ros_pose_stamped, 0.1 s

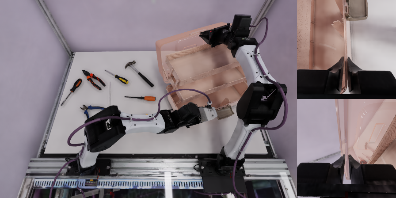R 563 -234 309, 84 37 -40, -38 -14 -92, 10. L 225 -200 102, 42 -74 -52, -90 -29 -32, 9. Camera -126 11 858, 51 2 -86, 1 -100 -2
right_pose: {position: {x: 0.5628, y: -0.2343, z: 0.3090}, orientation: {x: -0.697, y: 0.465, z: -0.295, w: 0.460}}
right_gripper: {position: 0.0104}
left_pose: {position: {x: 0.2250, y: -0.1998, z: 0.1023}, orientation: {x: 0.658, y: -0.573, z: 0.461, w: 0.161}}
left_gripper: {position: 0.0087}

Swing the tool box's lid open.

right_pose: {position: {x: 0.5940, y: -0.2514, z: 0.2809}, orientation: {x: -0.692, y: 0.529, z: -0.292, w: 0.395}}
right_gripper: {position: 0.0000}
left_pose: {position: {x: 0.2221, y: -0.1945, z: 0.0997}, orientation: {x: 0.658, y: -0.583, z: 0.448, w: 0.163}}
left_gripper: {position: 0.0000}
